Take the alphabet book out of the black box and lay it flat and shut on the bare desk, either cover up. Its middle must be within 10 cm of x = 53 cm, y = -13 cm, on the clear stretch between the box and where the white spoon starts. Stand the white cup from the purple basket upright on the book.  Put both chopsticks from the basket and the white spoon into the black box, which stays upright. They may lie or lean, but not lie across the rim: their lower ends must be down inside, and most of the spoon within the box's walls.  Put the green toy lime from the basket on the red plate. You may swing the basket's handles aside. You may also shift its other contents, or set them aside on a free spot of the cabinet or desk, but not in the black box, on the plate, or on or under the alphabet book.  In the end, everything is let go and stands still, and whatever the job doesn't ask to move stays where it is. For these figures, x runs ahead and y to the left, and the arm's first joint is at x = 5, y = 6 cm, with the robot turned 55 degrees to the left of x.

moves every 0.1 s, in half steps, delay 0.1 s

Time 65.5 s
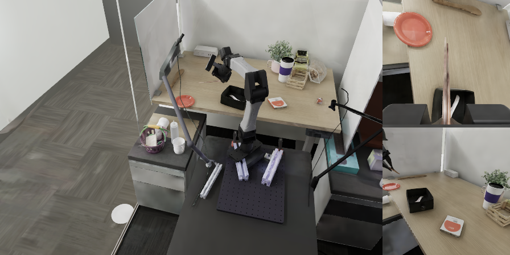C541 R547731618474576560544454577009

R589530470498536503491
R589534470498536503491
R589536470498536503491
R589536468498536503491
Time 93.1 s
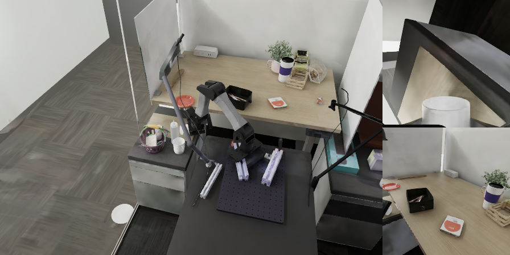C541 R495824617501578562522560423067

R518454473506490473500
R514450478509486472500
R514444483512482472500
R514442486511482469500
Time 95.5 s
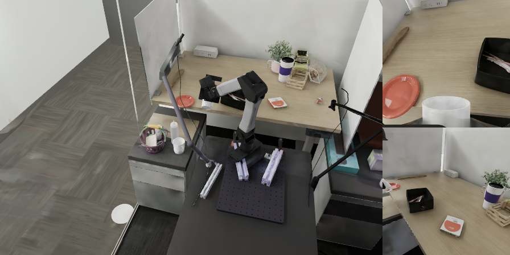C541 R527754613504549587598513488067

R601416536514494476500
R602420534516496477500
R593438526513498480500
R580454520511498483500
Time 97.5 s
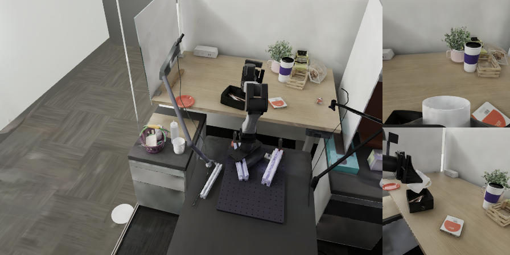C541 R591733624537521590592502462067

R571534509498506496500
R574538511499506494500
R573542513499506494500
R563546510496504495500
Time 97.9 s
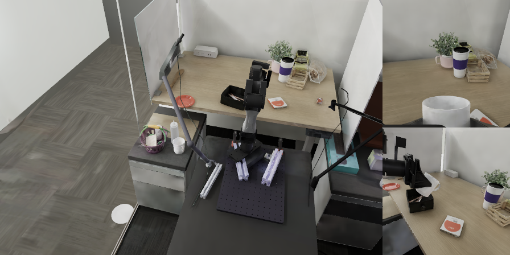C541 R605734625545515588589502454067

R562550512497504493500
R565550514500504493500
R554550512496504495500
R555558510494504494500
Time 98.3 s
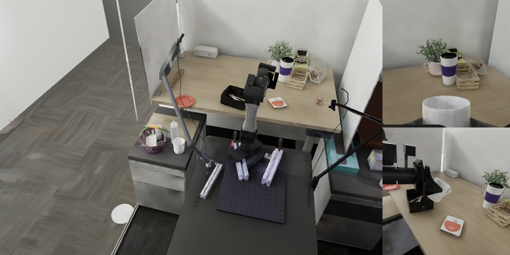C541 R617738627551509585586502449067

R559554515500504493500
R550550512497502493500
R552560513496502495500
R557550519502504494500
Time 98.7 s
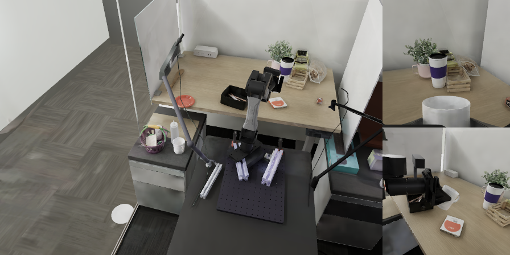C541 R626742629555502584584501445067

R548546515
R547548517498502496500
R547530524507502490500
R539522524504500491500
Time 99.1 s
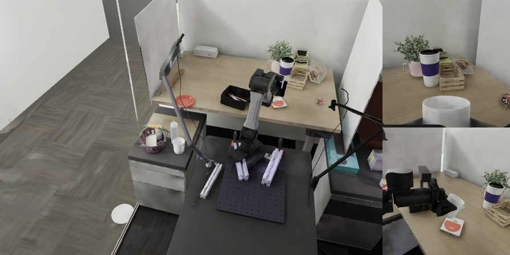C541 R634749630558498581581501442067

R528538519499500494500
R521532519502498494500
R517524518
R513530516
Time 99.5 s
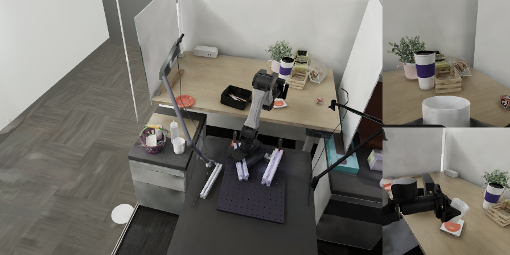C541 R637756631559497581581500441067

R511522517
R511522517501498496500
R510518514
R510518514
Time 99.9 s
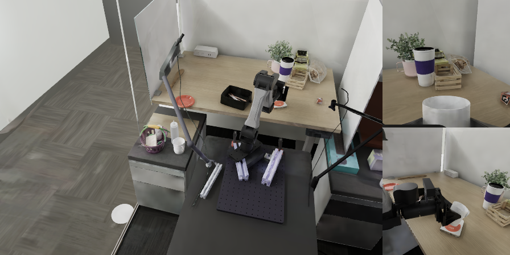C541 R637759631559496581581500441067

R510514514
R512518515
R510520514501498496500
R511518512
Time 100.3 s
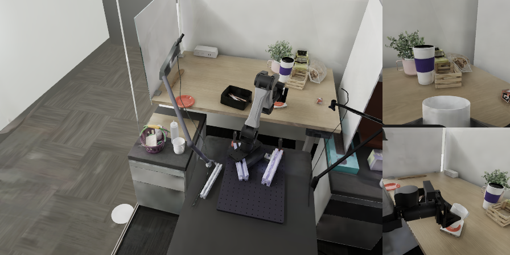C541 R638761632559495581581500441067

R511514512
R509510511
R508504513
R508502513
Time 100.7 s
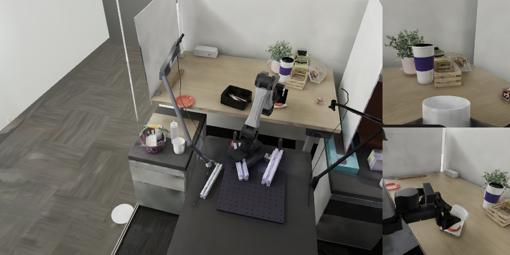C541 R638762632559495580581500441067

R508504513
R508504513
R506504509
R503504507
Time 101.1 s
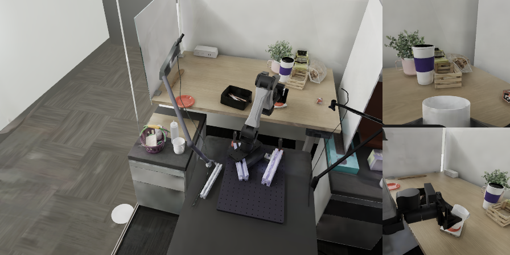C541 R639763633559495581581499441067

hold
hold
hold
hold
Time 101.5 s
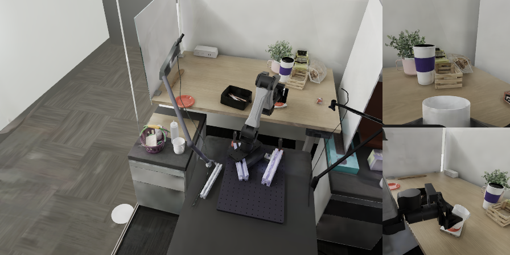C541 R639763633558494581581499442067

R496502507
R490502515
R490502515
R491506511
R489506509499500502514
R488508507
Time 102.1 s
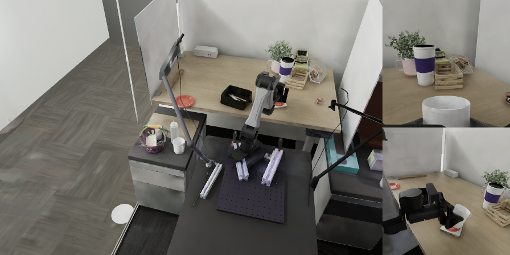C541 R639763634558494581581499442068

R486504503498500503500
R484506499495500504493
R482506495494500506493
R478502490494500506500
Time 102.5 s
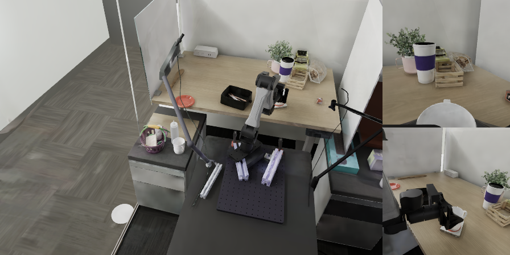C541 R639764635558496581581498442071

R476504486491500506500
R473506482490500508500
R473508480490500508500
R471510478492500509500
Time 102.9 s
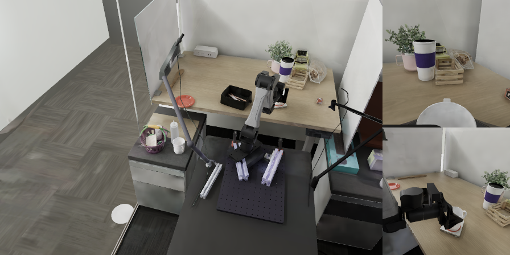C541 R639764634558500581581498442071

R473510482494500506500
R477508484497500505500
R477508487497500505500
R477510487497500505500
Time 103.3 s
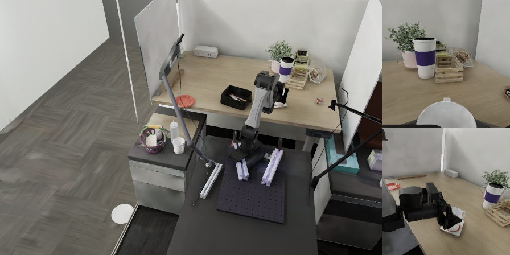C541 R638764633558502581581498442071

R477510487497500505500
R477508487497500505500
R482508491
R488508497
R494508498
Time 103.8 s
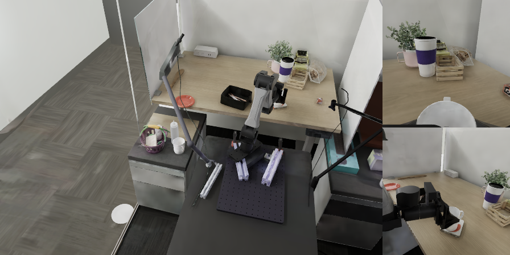C541 R636764631558503581581498442071

R496508499
R496506499
R496506499
R496506499
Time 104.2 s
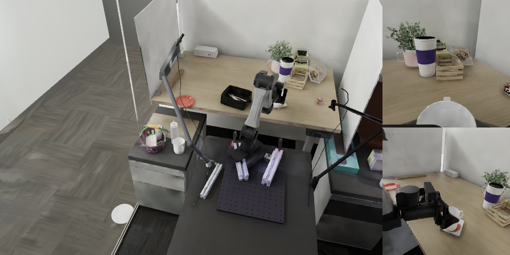C541 R636764631558503581581499442071

R497506501
R497506501
R498506499
R498506499
R500506500
R498506499
R500506500
R498506499
R498506499
R500504500
R500504500
R500504500
R500504500497500501504
R500504500
hold
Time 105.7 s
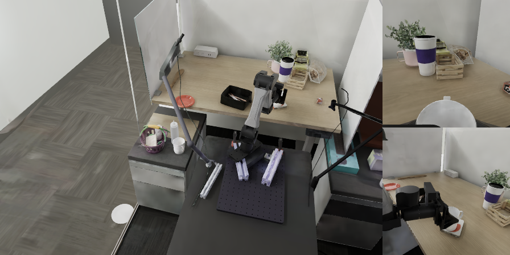C541 R635768630558509581581498442073

R507474507509500494500
R509472508509500494500
R509478508506502494500
R508484506
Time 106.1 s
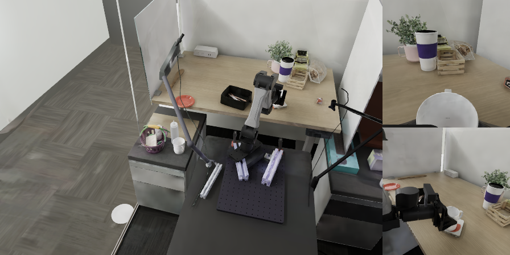C541 R634767630558507581582499442073

R508484506
R508486506
R508488506
R507492504
